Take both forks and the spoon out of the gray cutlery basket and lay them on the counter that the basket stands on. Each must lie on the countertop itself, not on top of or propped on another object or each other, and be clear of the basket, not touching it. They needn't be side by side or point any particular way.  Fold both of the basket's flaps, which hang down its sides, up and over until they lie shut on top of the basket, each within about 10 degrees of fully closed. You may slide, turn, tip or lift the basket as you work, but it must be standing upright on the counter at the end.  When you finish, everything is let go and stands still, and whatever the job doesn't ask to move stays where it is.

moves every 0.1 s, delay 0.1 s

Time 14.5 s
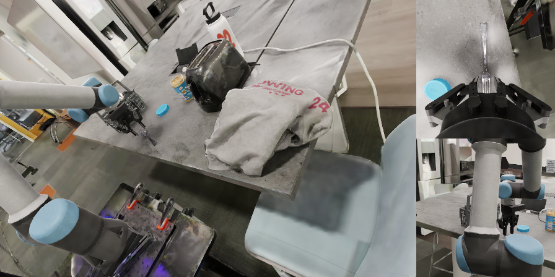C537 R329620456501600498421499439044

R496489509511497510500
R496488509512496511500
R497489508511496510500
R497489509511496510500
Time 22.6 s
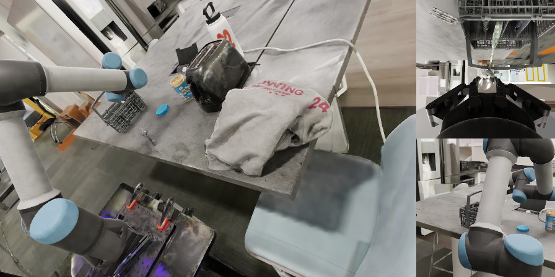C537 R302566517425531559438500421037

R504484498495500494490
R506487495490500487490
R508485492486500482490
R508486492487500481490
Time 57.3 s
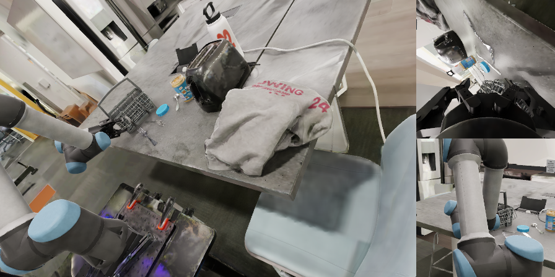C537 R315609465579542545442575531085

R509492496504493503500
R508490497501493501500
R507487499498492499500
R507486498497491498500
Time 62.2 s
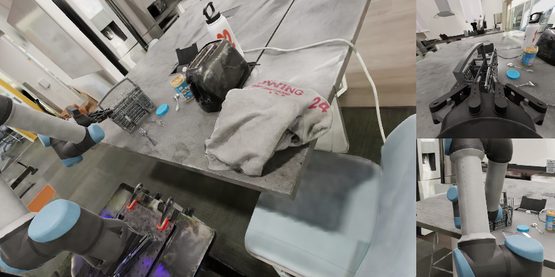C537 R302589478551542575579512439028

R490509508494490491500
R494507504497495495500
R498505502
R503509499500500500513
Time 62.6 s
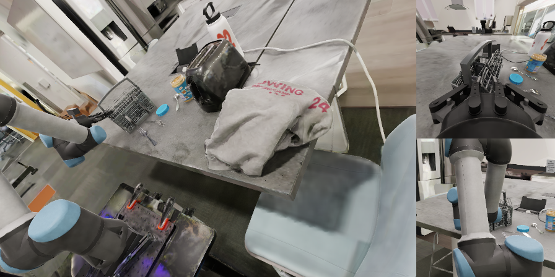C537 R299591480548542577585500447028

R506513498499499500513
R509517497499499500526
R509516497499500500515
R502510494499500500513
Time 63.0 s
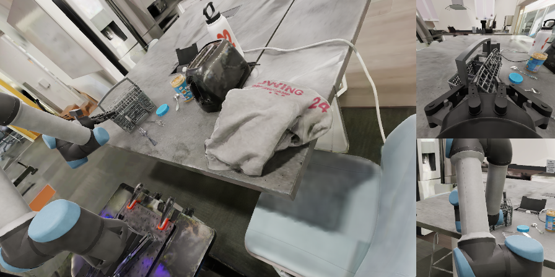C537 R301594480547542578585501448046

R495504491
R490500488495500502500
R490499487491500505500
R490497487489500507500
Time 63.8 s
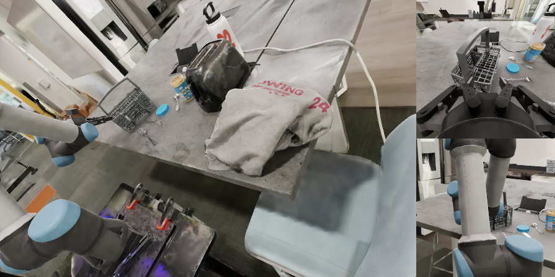C537 R297594473544558569584500446066

R494496492494504503500
R494494491493505505512
R494492490492506507512
R492489488491507508512
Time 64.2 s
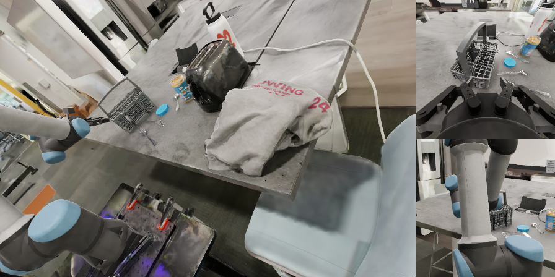C537 R295592469545566561581499441073

R494492492494505505500
R494490494493505506505
R495489495492507508505
R495487494491507509505
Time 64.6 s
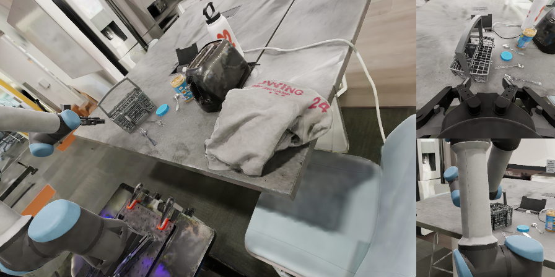C537 R293589466544575550576499435082

R497493497495505505500
R498497500
hold
hold
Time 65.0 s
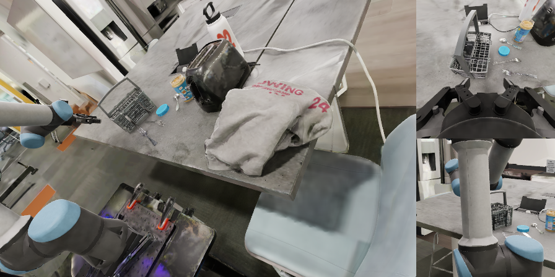C537 R292587464542580543572500431085

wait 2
R498500503499499499500
R492501512496497497500
R482503525492493493500
R472505537488490489500
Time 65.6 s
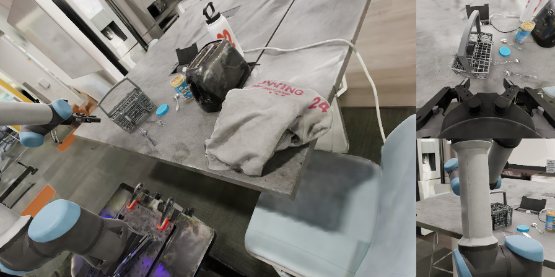C537 R291587467542580542574496433085

R464508544486487486500
R458510547484486485500
R453513545483485484500
R452515541482485484500
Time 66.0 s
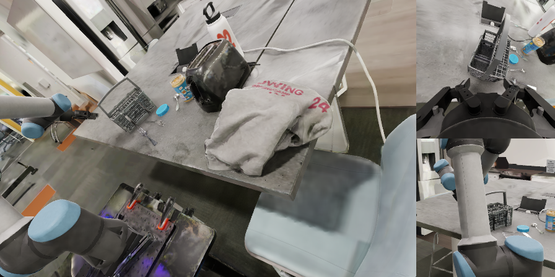C537 R278589482550579535581473447085

R454516534483485485500
R459515528485487487500
R467513519489489489500
R479509512493493493500
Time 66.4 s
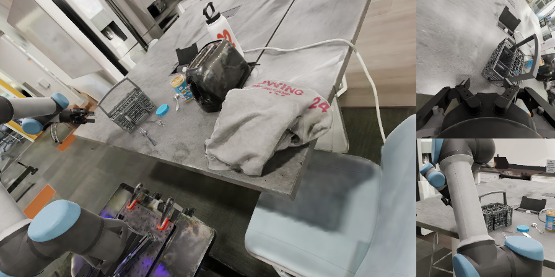C537 R262594494558576530581450469085

R491506504497496497500
R498503501
R500502499
hold
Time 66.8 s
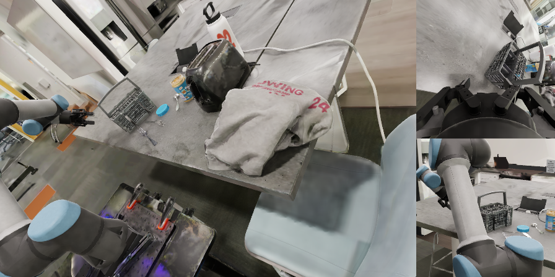C537 R258595496560574530580446475085

hold
R499501501
R500503503499498499500
R500506507499495498500
R501509510499492498500
R502512513499490497500
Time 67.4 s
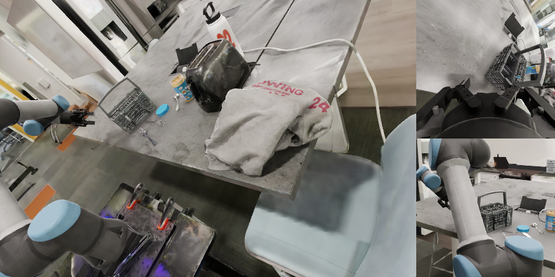C537 R258596498559574532580444479085

R504514514498488496500
R506515516498486495500
R507516517498484494500
R508517517498483493500
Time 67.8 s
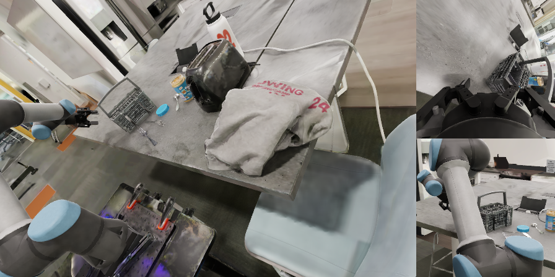C537 R259600503557572539580441492085

R509517516497483491500
R510516515498483490500
R512515514498483488500
R513515512498483487500
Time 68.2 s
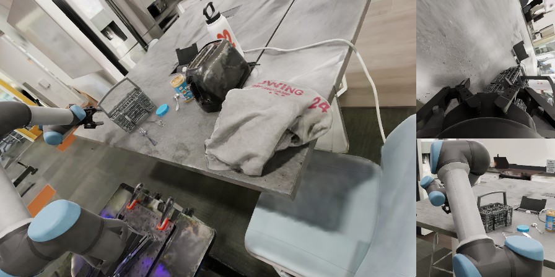C537 R261604509555567550573432510085

R515513509498483487500
R515512506498484486500
R516511504499485486500
R516510502499487485500
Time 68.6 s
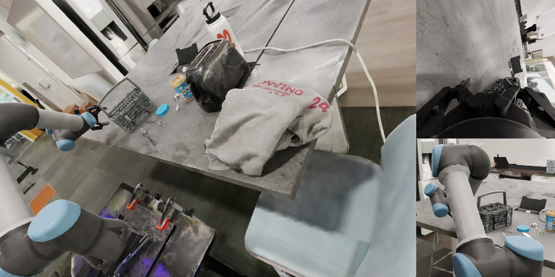C537 R265608513554558561557422524085

R516509499499488486500
R516507497498490486500
R515507496498491487500
R514506496499493488500
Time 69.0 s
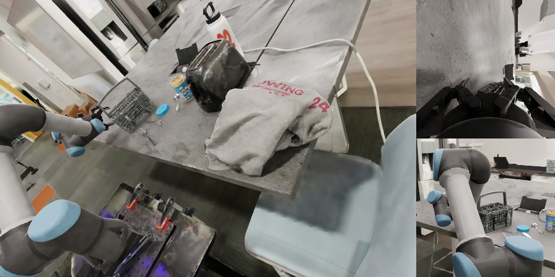C537 R270610513553550568539414532085

R512506495499494489500
R511505495499495491500
R509504496499496493500
R506503497499498496500
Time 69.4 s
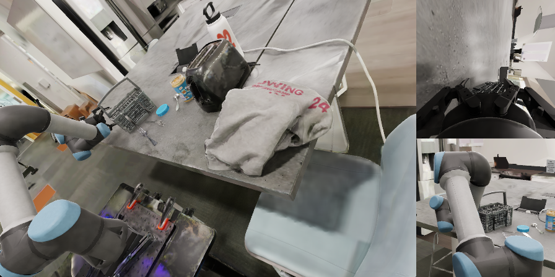C537 R274610512554543572525410535085

R504503498
R503503498
R502502499
R501502499
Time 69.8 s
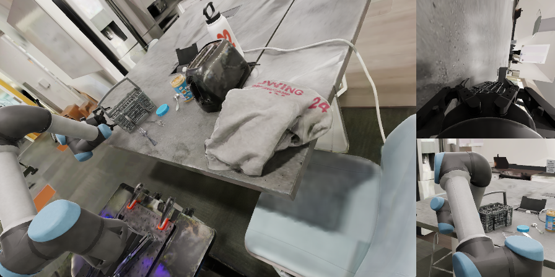C537 R275611511554542573522410536085

R501502499
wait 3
R505502499499498499500
R510503499498495497500
R512503496498496497500
R511500495
R509498492
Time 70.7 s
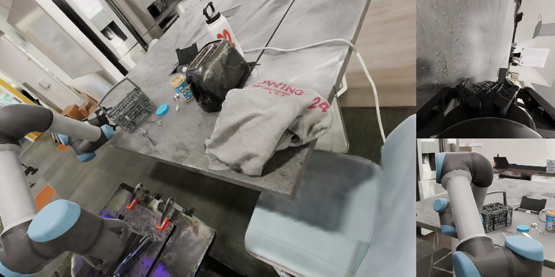C537 R278613510552543574518410539085

R508496492
R504494495
R502492499
R500487501
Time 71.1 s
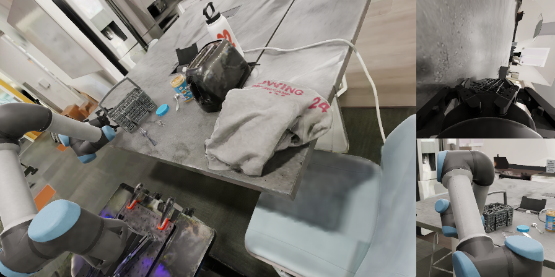C537 R280613508553543574518410539085

R500483501
R499486501
R499491501
R497496504
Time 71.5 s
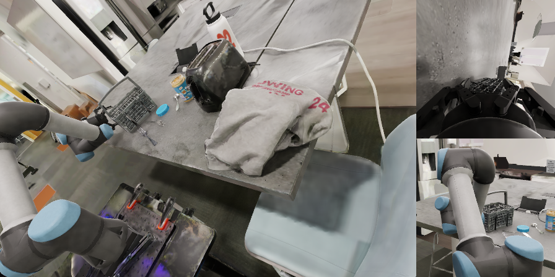C537 R281609508553543574518410539085

R495496506
R494496507
R494498506
R496504504
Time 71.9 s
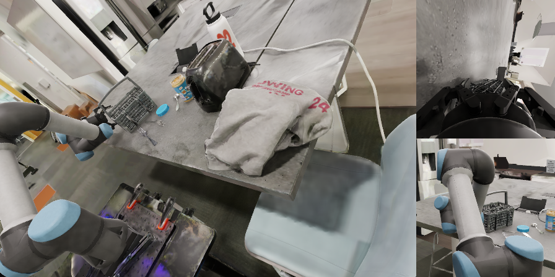C537 R279609509553543574518410539085

R497511503
R498509501
R499504501
R500500500
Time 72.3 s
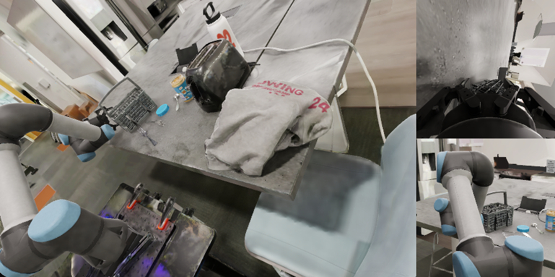C537 R279612510553543574518410539085

R502500498498497496500
R503501495494495492500
R502499496493494491500
R499497499495496494500
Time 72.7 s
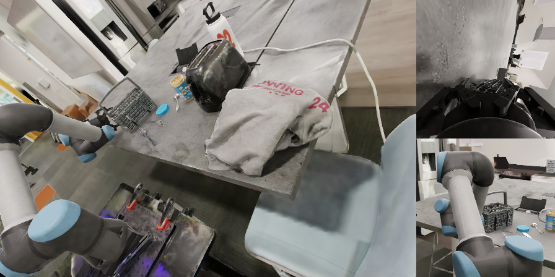C537 R280613509552542574511411543085

R498492502499498497500
R499488501
R495488504496496494500
R491490507492493489500
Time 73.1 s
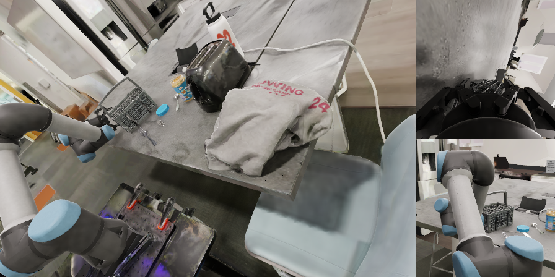C537 R280611509552542574505412547085

R488494511488491484500
R488495512489493484500
R489495513489496485500
R491495513491499488500
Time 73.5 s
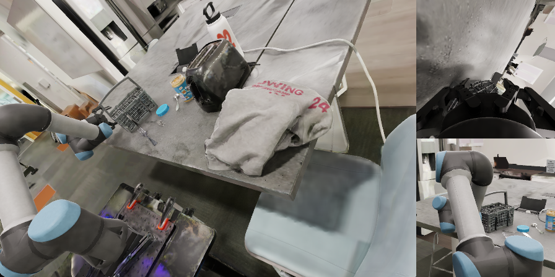C537 R276610512554543573486419557085

R494495509494500492500
R496494510496503495500
R497492511496506496500
R497492511497507497500
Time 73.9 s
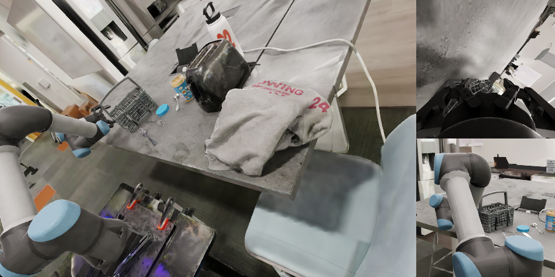C537 R275608515559542569479426564085

R498490508500507499500
R498488507502508501500
R498487507503509502500
R498486506505509504500
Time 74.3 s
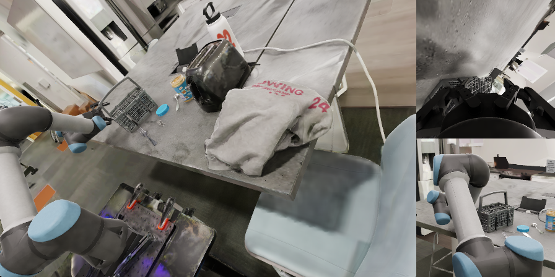C537 R275605518566542562485427566085

R499484504507508506500
R500482504509509508500
R499486503506505506500
R499490502504503503500
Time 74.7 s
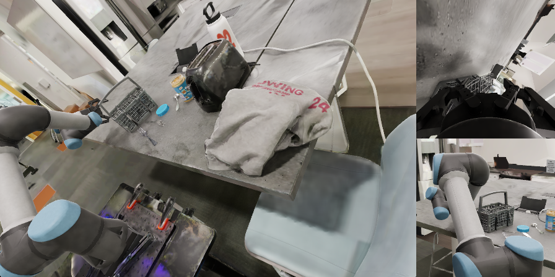C537 R275601520570543558497421562085

R499494501
R499494501
R499495501
R499495501
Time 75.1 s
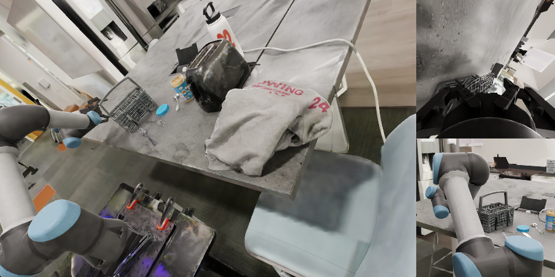C537 R275600520570542558499420560085

R499497501
R499498501
hold
hold
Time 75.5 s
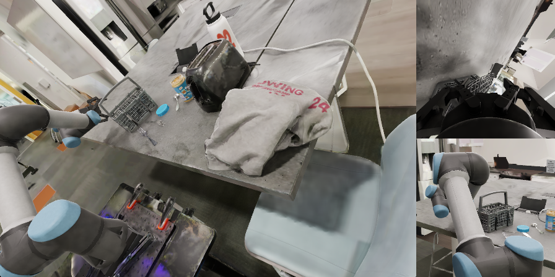C537 R275599520570542558499420560085

hold
R501495498505503504495
R503490496511506509495
R504487494516509513489
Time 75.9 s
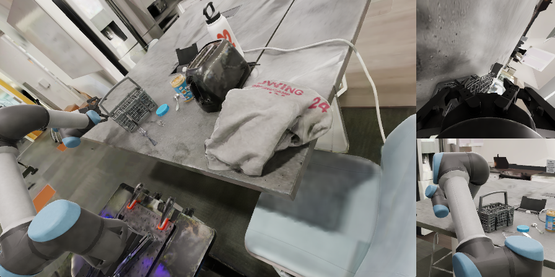C537 R275598520570542558502418557082

R505489494516509513494
R505490493515510513490
R506491493515510512495
R506491492515511512490
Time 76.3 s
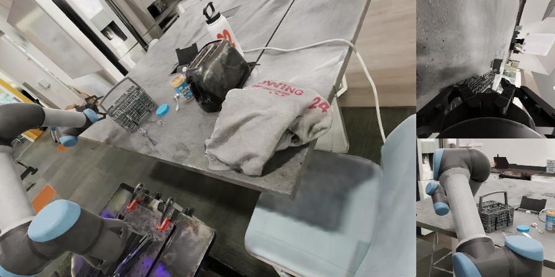C537 R276594518569542558522411539072

R506493492515511512494
R506493492515512512490
R506494492515512512495
R506494492515512511492
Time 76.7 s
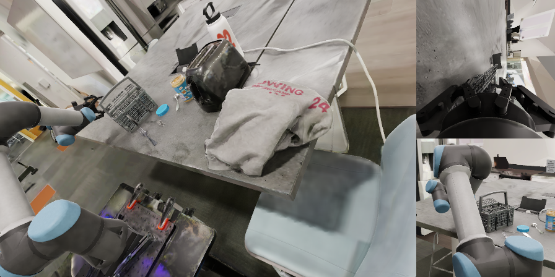C537 R277591515571542556540410518062

R506495491515511511500
R506496491515512511493
R506496490515512511500
R506497491515512511492
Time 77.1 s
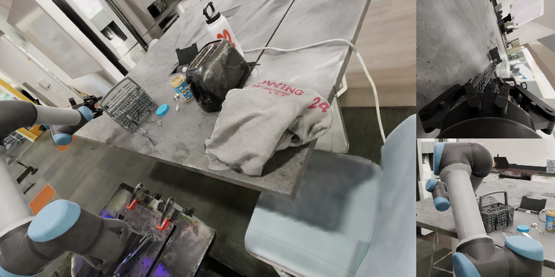C537 R279589512573542553555417492052

R506497490515512510500
R506498491515512510493
R506499490515512510500
R505500491515512510493
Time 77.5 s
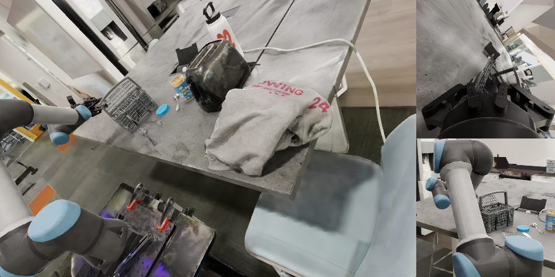C537 R281588510575542551561427471047

R505500490515512510500
R504500490515512509493
R504500490516512509500
R504501491516513509494
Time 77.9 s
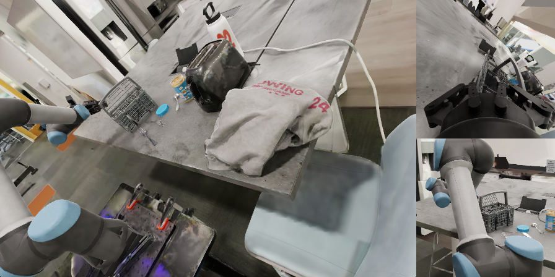C537 R282588506577542548564442449040

R504501491516513509500
R504502490516513509494
R504503490516512508500
R505504490516513508495
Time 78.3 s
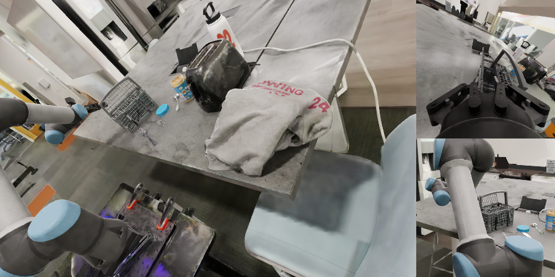C537 R283588504579542544559462429033

R505505490515513508500
R506505489516513508500
R506505489516513507500
R507507487515513506500
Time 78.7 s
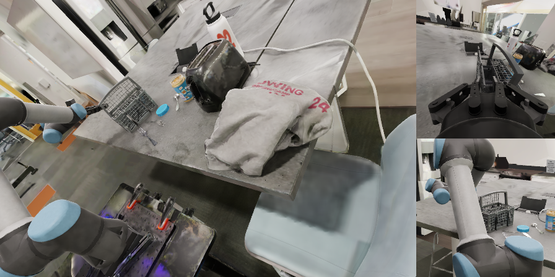C537 R285589500582542539550483415030

R507508487513513506500
R506507489509510504500
R504505494505505502500
R502503499
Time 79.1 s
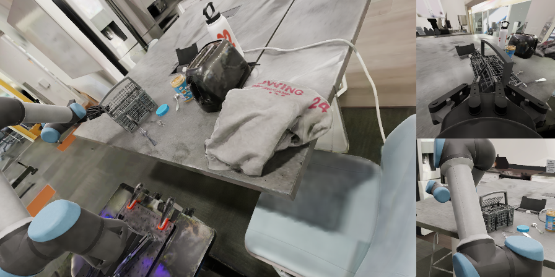C537 R287592496584542534538499407030

R501505504500500500511
R500509508500500500511
R500514510500500500524
R500515510500500500514
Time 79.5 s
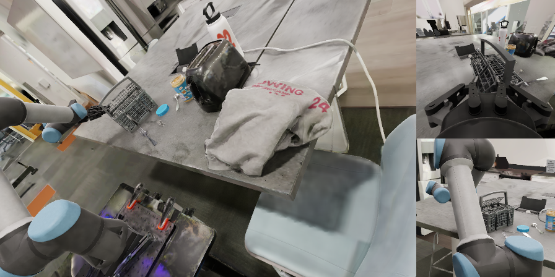C537 R287593498584542534538500407040

R496510503499500500513
R492504497
R488499493497500504500
R487498493496500509500
